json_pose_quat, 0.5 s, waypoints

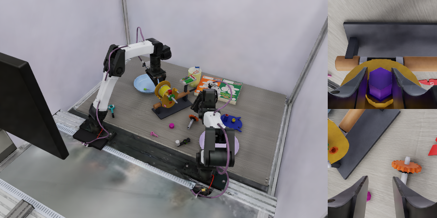R 273 -143 156, 77 47 -44, 25 -85 -46, 29. L 360 119 131, 0 0 -100, 87 -49 0, 24. Camera -623 -412 1006, 65 33 -69, 45 -89 0
{"right": {"position": [0.273, -0.143, 0.156], "rotation": [0.271, -0.850, -0.005, -0.452], "gripper": 0.029}, "left": {"position": [0.360, 0.119, 0.131], "rotation": [0.002, -0.864, -0.504, 0.001], "gripper": 0.024}}

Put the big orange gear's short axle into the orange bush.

{"right": {"position": [0.264, -0.145, 0.099], "rotation": [0.095, -0.847, 0.042, -0.521], "gripper": 0.028}, "left": {"rotation": [0.003, -0.864, -0.504, 0.001], "gripper": 0.000}}
